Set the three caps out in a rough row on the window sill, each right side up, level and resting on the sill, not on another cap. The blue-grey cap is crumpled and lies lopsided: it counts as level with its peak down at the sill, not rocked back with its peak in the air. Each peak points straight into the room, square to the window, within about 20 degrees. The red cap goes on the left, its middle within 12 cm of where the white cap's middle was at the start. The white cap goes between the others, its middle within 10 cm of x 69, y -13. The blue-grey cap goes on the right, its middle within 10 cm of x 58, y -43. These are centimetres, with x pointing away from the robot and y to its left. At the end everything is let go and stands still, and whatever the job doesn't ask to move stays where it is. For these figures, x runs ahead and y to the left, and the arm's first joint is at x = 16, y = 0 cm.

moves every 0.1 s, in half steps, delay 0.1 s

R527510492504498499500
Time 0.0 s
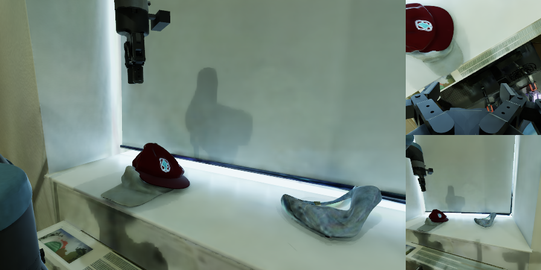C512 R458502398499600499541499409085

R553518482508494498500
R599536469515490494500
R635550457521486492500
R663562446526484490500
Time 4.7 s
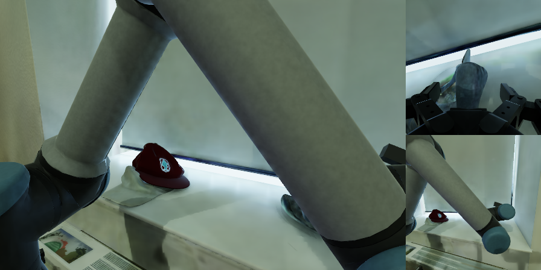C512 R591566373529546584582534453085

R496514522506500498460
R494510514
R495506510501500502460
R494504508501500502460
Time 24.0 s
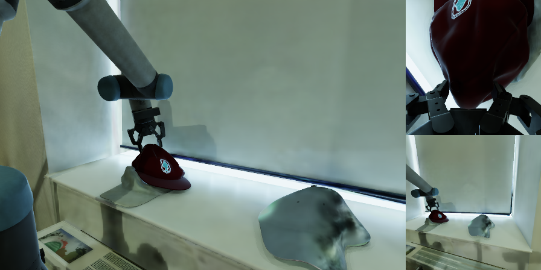C512 R450564471516598508411518458059

R499510498498500501460
R499510498
R499510498
R499510498
R499510498
R499510498
R499490496
R498472494
R496450493
R496432493
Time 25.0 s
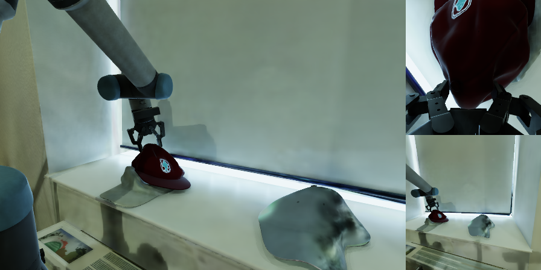C512 R450562470515599507411517458059

R496420495
R497412497
R497416497
R498422499
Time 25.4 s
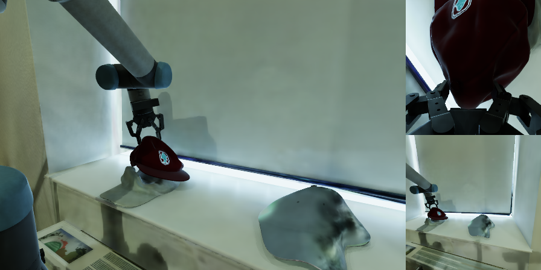C512 R450554469515599507411517457059

R498442499
R498460501
R499474502
R499484504
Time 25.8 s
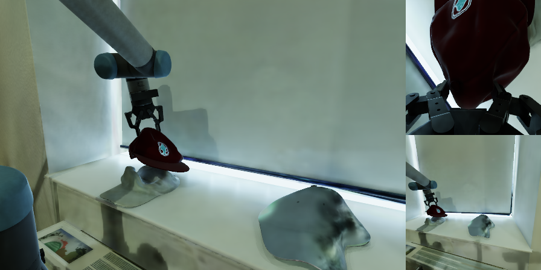C512 R449548469515599507411517457059

R499490504
R501492504
R501496502
hold
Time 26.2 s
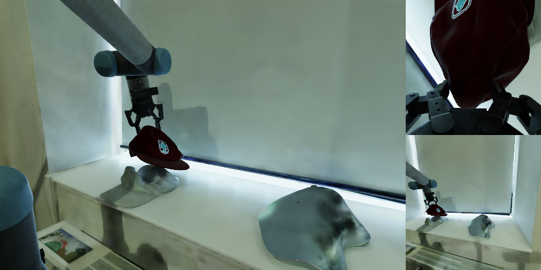C512 R450546469515599507411517458059

hold
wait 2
R478500519500518500490
R459500539500536500490
R425498570501566498490
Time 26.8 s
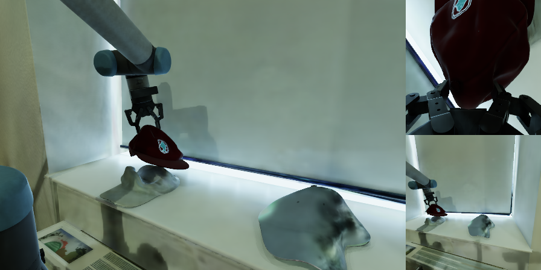C512 R449545470516599507410517459058

R397500597501590498490
R374500618501612498490
R359500631501624496490
R357510631501626496490
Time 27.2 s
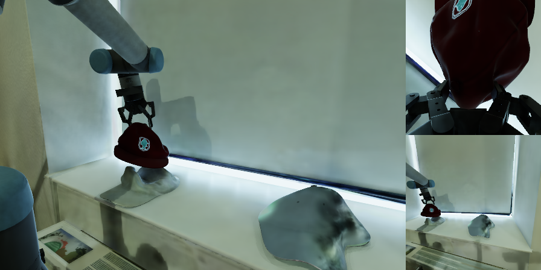C512 R438544480518598502402518491058

R358520629501624496490
R389554599501596496490
R419586572499570498490
R450600542499542498490
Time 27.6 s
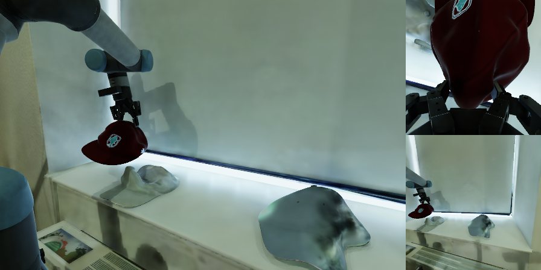C512 R421547496518598494412519543058

R471604523499524498490
R484594511498512501490
R493582504
R496562499
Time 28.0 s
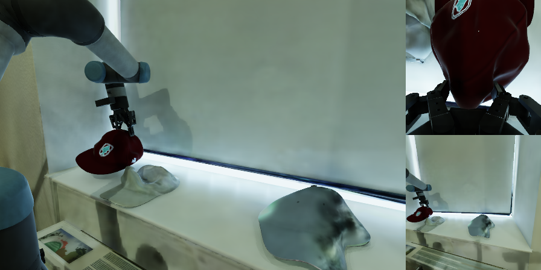C512 R418556500518598492416520551058

R497546497
R499532496498500501527
R499522496498500501527
R499518496498500501527
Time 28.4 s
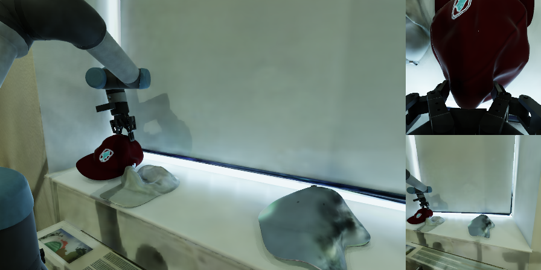C512 R418561500518598492417519552058

R499514496498500501527
R499514496498500501524
R499510496498500501509
R499506498
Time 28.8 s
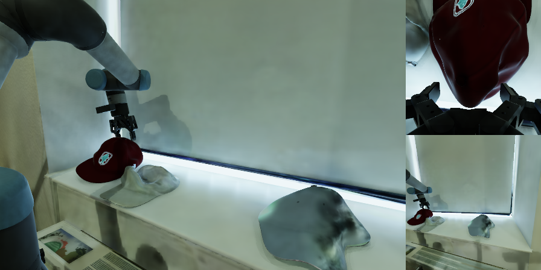C512 R418562500518598492417520552085

hold
hold
hold
hold
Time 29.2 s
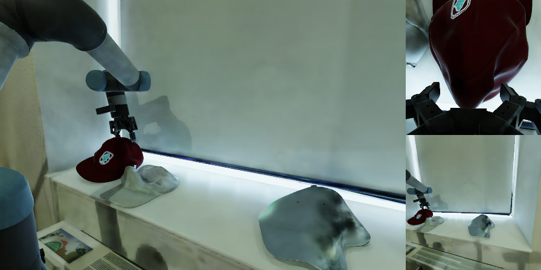C512 R417563499518598491417520551085

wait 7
R495470504
R491444505
R492420488500490500500
R495402468501480502500
R513420421499458504500
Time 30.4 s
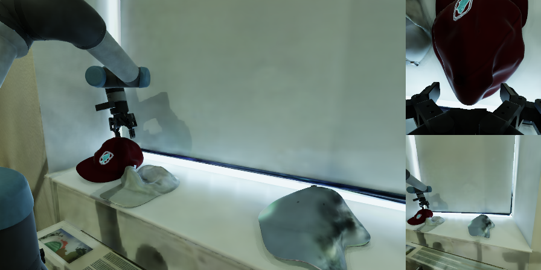C512 R417558499518598491416520550085

R531444377498436507500
R547470340496420509500
R559488316496410509500
R564498304496404509500
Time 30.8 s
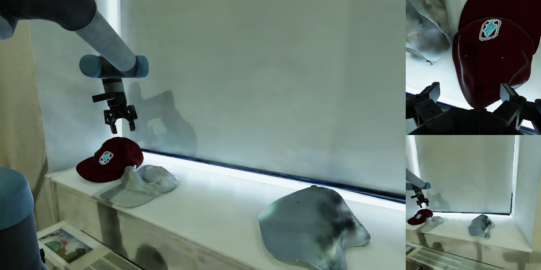C512 R419550487517598494406518530085

R566504297497402511500
R566508296497402511500
R566510296495402512500
R561510309496410509500
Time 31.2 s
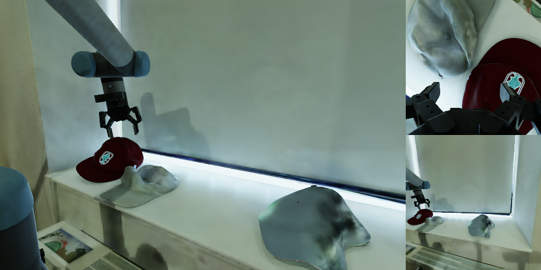C512 R427550464514599499401513490085

R557510323496416509500
R545508354498430507500
R536508381498444507500
R524506418499462504500
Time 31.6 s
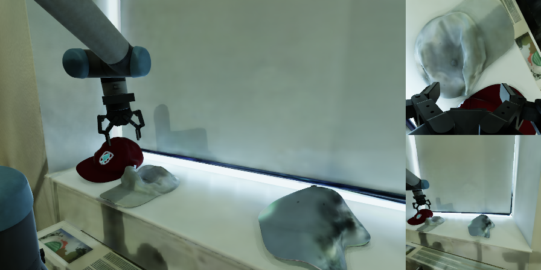C512 R434551443510600502411509456085

R514506448499478502500
R508504471498488501500
R504504484
R504504491
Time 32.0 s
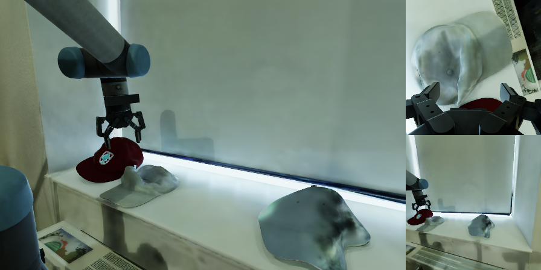C512 R436551436508600503417508445085

R502504493
R502504493
R501502496
hold
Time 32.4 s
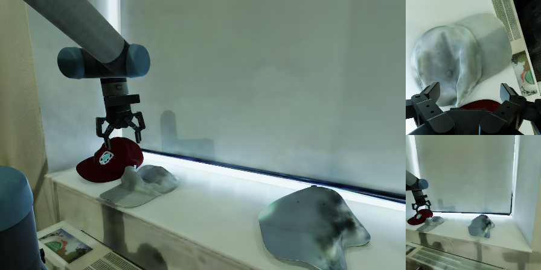C512 R437551435508600502418508444085

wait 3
R502526506501502502500
R503550512501506502500
R506584519501508502500
R507612525501510502500
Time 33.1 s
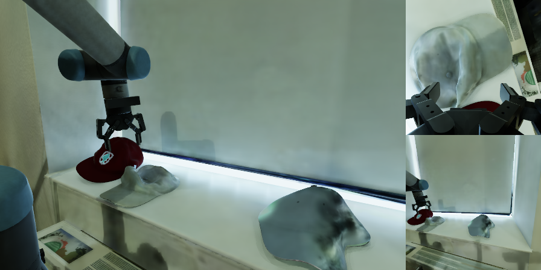C512 R437555436508600502417508445085

R507614523501510502500
R506610521501508502500
R504598515500506500500
R503586512
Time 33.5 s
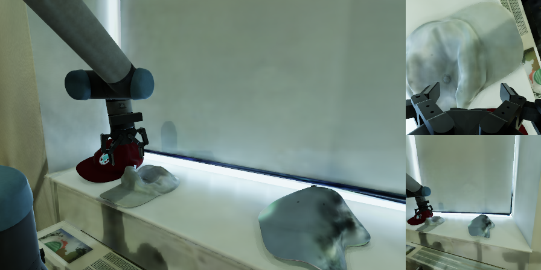C512 R438566438508600502415508448085

R504576507
R503570503
R501552502500500500460
R501536502500500500460
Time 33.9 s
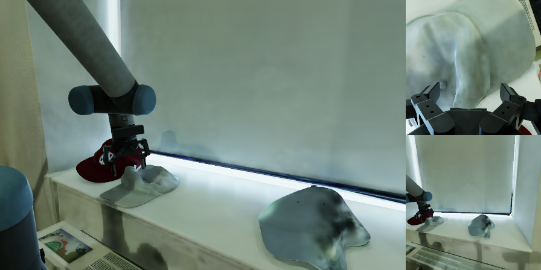C512 R438575439508600502414508449085

R500522500501500502460
R500512500
R500508500501500502460
R500504500500500500460
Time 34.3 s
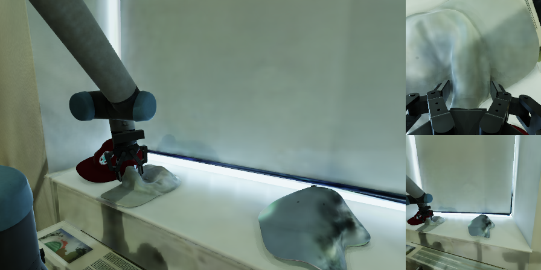C512 R439578439508600502414508449052

R500504500500500500460
R498504501498500501460
R503486497498500501460
R507468496498500501460
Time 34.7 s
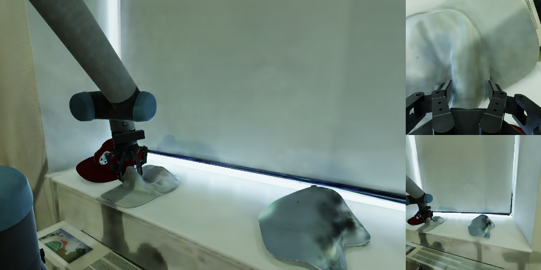C512 R439578439508600503414508449050

R511456495498500501460
R513448496
R512456499
R509468502
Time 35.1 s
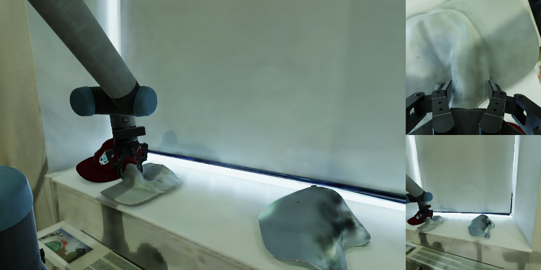C512 R440575438507600501414507450049

R505478503
R504486505
R504490505
R504492505
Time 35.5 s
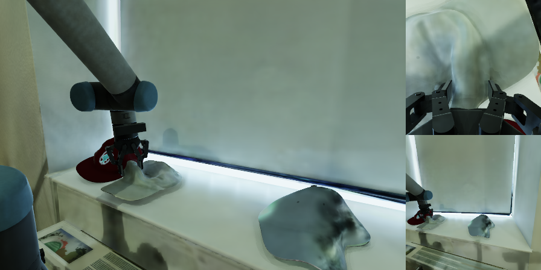C512 R440572438507600501414507450049

R502492506
R501494504
R501496502
hold
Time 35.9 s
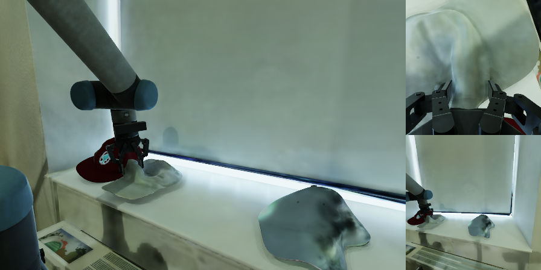C512 R440571438507600502414507449049

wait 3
R527502494
R553502489500502500490
R600502477502504499490
R637500469
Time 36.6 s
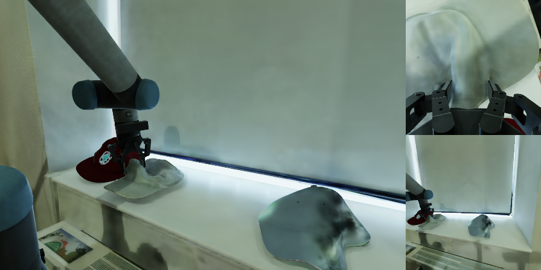C512 R443571438507600502414507450049

R667500460501506498490
R687500456501506498490
R699500453501508498490
R704502451499508498490
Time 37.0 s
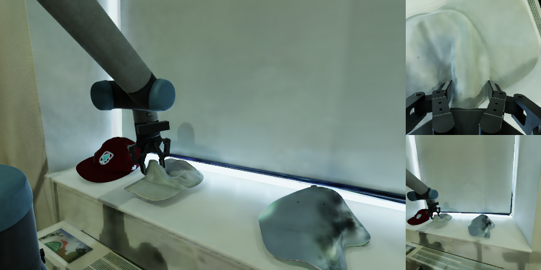C512 R462571434508600502413509452049

R693504454499508498490
R679504458500506500490
R632522468
R589538478
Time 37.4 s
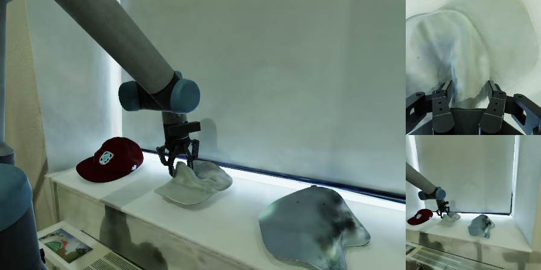C512 R487571428509600502411509454048

R552548487
R527554494
R512544497
R503534497
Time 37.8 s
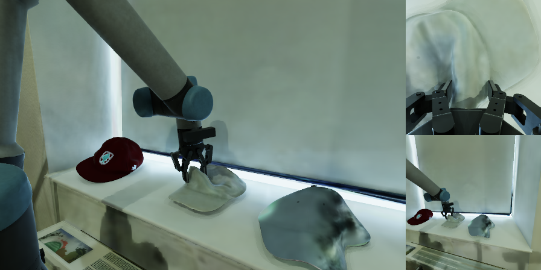C512 R494575427510600502411510455048

R499522498500500500537
R497514497500500500537
R497510497500500500537
R497508497500500500537
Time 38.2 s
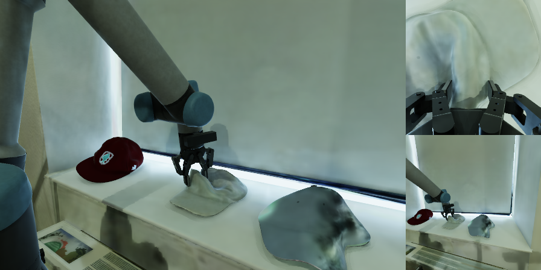C512 R494577427510599503411510455050

R498506499499500502533
R498504499499500502518
hold
hold
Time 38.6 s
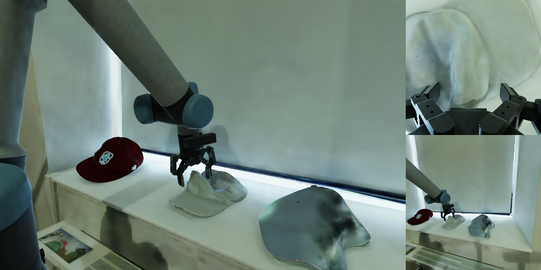C512 R494578427509600502411509455085

hold
R503496503
R503496503
R503496503
